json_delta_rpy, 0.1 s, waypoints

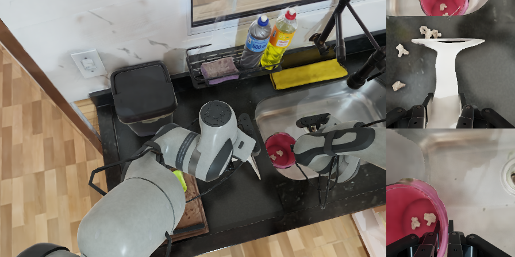R 491 -438 -49, 27 13 -95, -1 -99 -14, 13. L 477 -133 109, -3 -18 -98, -100 0 3, 42. Camera 221 41 1033, 38 -10 -92, -24 -97 0

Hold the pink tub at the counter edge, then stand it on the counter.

{"right": {"position": {"x": -0.1, "y": -0.1, "z": -0.7}, "rotation": {"roll": 0.1, "pitch": -0.1, "yaw": 0.1}, "grip": 0.00}, "left": {"position": {"x": 0.5, "y": 0.0, "z": -0.4}, "rotation": {"roll": -0.1, "pitch": -0.1, "yaw": -0.2}, "grip": 0.03}}
